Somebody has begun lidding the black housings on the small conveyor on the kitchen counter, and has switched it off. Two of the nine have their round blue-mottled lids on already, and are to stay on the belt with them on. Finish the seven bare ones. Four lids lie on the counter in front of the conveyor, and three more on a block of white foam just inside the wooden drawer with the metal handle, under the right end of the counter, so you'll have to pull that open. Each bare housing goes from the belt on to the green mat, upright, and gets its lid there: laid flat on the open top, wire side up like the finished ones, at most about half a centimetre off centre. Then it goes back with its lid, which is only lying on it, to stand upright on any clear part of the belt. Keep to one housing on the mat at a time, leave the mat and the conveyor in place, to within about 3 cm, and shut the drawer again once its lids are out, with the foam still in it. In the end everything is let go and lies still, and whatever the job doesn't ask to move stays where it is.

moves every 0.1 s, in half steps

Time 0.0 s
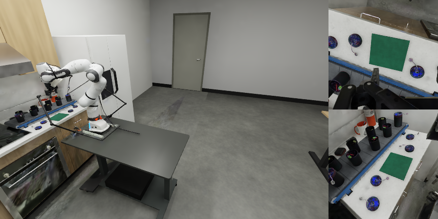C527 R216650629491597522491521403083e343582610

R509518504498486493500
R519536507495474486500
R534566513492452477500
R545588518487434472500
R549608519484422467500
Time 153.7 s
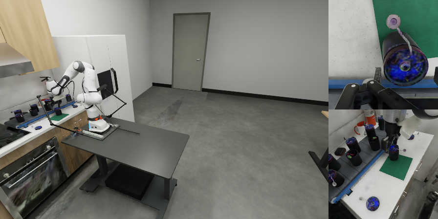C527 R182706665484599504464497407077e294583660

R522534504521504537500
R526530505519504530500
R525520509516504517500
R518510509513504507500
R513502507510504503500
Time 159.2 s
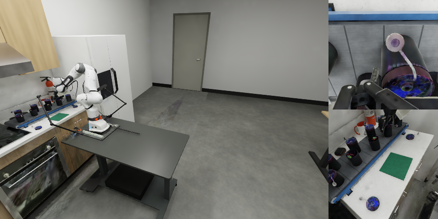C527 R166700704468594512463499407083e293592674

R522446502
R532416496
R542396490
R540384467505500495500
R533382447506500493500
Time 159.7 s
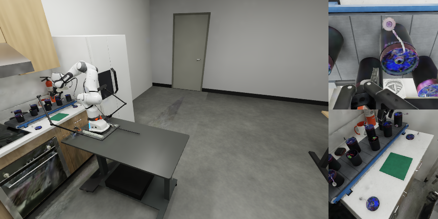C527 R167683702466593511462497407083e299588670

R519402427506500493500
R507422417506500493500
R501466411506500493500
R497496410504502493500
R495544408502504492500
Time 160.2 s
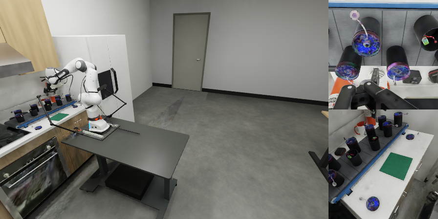C527 R164670686466593512464499407083e300582660

R492576405502506494500
R487582410503506497500
R486574422502506499500
R487550447504504499500
R488530468506504502500
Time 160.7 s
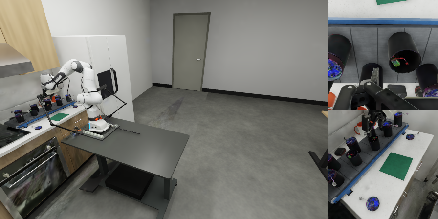C527 R161683669469595511464499407083e292581655

R493514488505504503500
R498506501505504503500
R502502509505504503500
R501500511506504502500
R502500509506504502500
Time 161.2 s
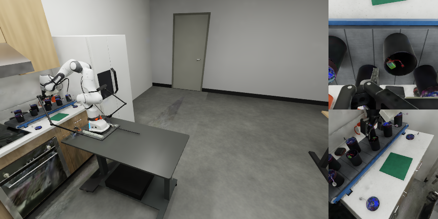C527 R160684667469595511463499407083e290581654

R502498507506504502500
R501498504506502502500
R503500503
R504502501
R504504501
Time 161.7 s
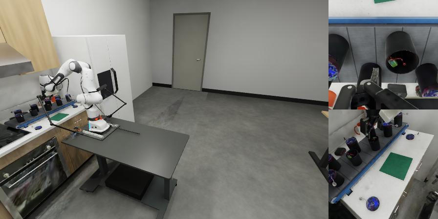C527 R160684668469594514462501407083e290580651

R502504501
hold
hold
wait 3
R489526501
R480552505
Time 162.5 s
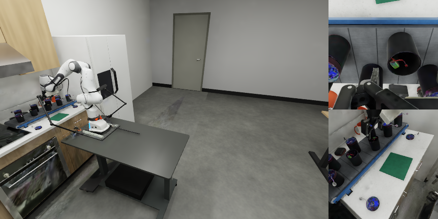C527 R160686669469594515462502407083e289580651

R474572505
R467578506
R468564504494500500500
R469548506493500502500
R474526505
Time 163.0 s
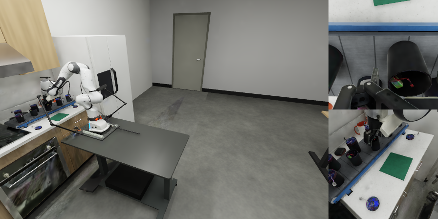C527 R158698670469594514462502407083e283585658

R478508505
R482498504
R484494504
R486494505500500500460
R486494505500500500460
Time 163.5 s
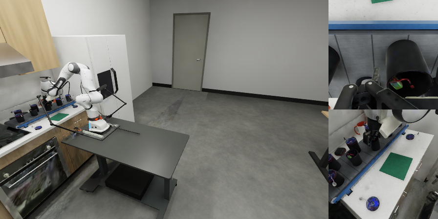C527 R156699670468594513462500407076e282586660

R490498506500500500460
R495500505500500500460
R499504502501500498460
R502502501501500498460
R507488496498500499460
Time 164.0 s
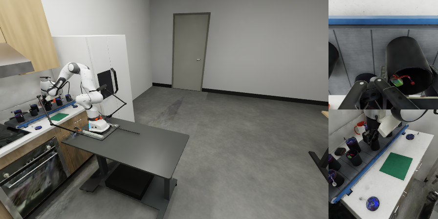C527 R155698670467594513463500407062e282587661

R513472491496498501490
R535476470491494504490
R556484453484490506490
R581494443487490501490
R598498443494492498490
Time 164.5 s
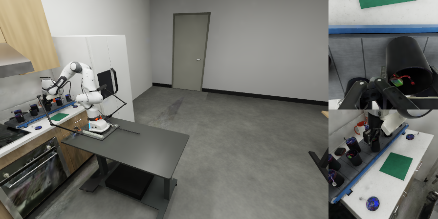C527 R159695663466594504466492406062e287585661

R599494456502496492490
R595492469507498487490e557456432
R593500492508498484490e553468448
R593508508507498481490
R597546526507502487490
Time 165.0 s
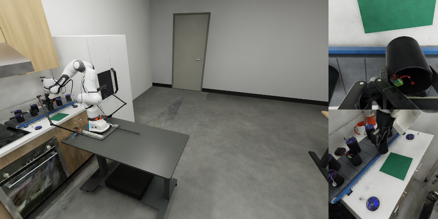C527 R172692659470595506466495406062e297580656

R600582535509504496490
R584600535512506503490
R565604529514506510490
R543584518513506506490
R528560510514504504490
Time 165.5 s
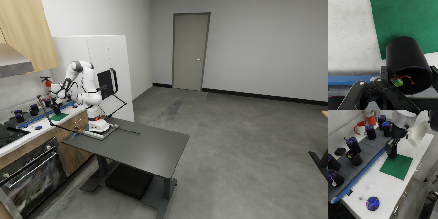C527 R183707664469595509464496407062e296579651

R515532506512504501490
R511520507510502503490
R510516509508502502490
R510516509
R510510509
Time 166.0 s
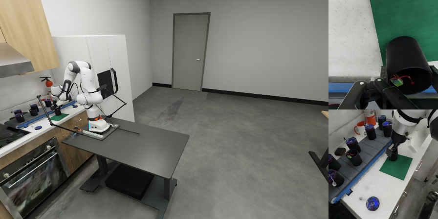C527 R183711664469594512463500407062e291579648

R509504506
R511506505
R513506506
R513506506
R514506504
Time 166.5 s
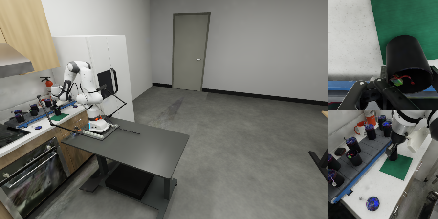C527 R183711664468594513463501407062e290579648

R514506504
R514504504
R514504504
R514506504
R514506504
R514506504
R514506504
R514504504500502500521
R514504504500502500521
R515504504500502500521
R515506504500502500515
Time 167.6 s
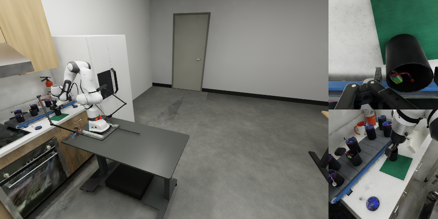C527 R183711664468594513463501407080e290579647

R516498502500502500506
R516490500
R513482497
R511478497
R511478497502496499500
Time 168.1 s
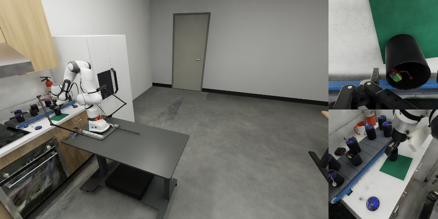C527 R184709664468594512462499408083e292578646

R509480496
R503478497496492491500
R497476495491490485500
R505470526488488482500
R514464557484488481500
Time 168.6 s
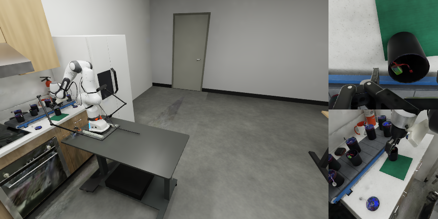C527 R185705666473596512464502407083e296578648

R538464597482488481500
R558466619482488483500
R569480630482486483500
R572492633484486481500
R568518634487484480500
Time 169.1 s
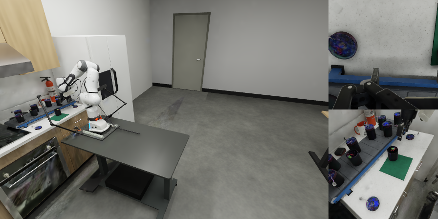C527 R197703693486599506468501405083e307583662

R561538636490482477500
R548542622492480477500
R535538611493482480500
R516534581493484486500
R505532561494488490500
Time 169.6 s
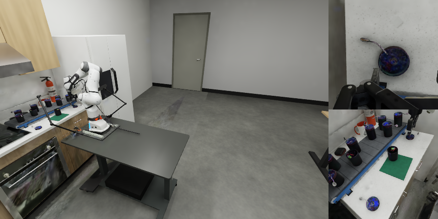C527 R208710715498600502475501403083e307589673

R495522534495490495500
R490512516497492497500
R488502507499492498500
R490496506501494498500
R493494504501494496500
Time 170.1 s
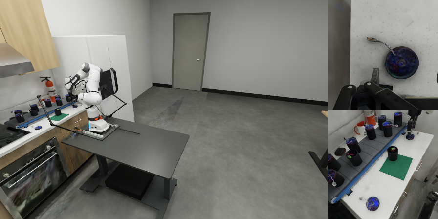C527 R208713718499600500477500403083e307593678

R495494505501494496500
R495496505
R495498503
hold
hold
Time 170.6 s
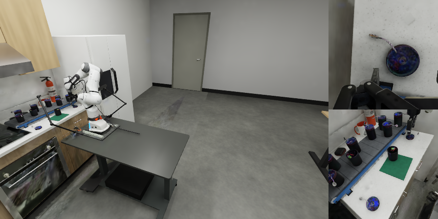C527 R207712718500600501479501402083e306593678

hold
hold
hold
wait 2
R502524501
R502548501
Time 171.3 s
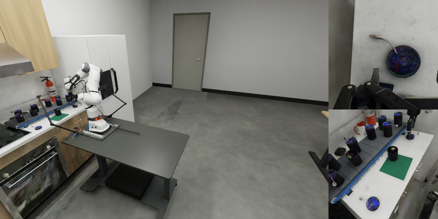C527 R208714719501600501480501402083e306594679

R501562498
R495564497
R489548495498504506500
R486532496498506506500
R485516500500506506500
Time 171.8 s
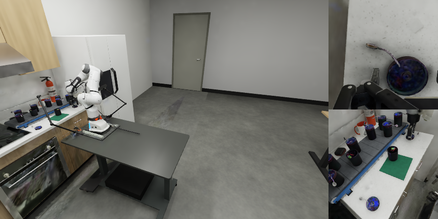C527 R209724718503600499481500402083e304598683

R487506503502506507500
R487500503502504507500
R489498501502504507500
R489498501502504507460
R489498501502504507460
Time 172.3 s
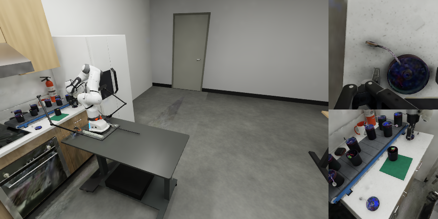C527 R208724718501600500481500402076e304598683

R494500500501504504460
R499502498501504502460
R501502496500502500460
R501502496500502500460
R497482487500502500460
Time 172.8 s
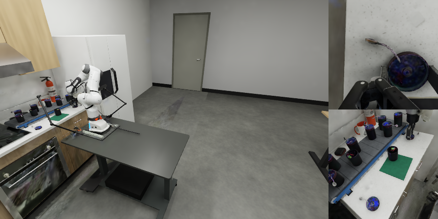C527 R207724719500600500479500402060e304598683

R494460478500502500460
R476438442500506500490
R466420410501510498490
R463406381499512496490
R467402365500514492490e488434420
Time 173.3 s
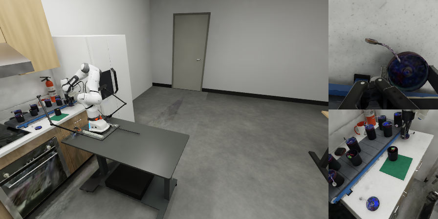C527 R197713706496600499475498403060e302594679

R475404361501514488490e487438418
R478412364501514488490
R479432362501514490490
R477448359501514490490
R483476367501514490490
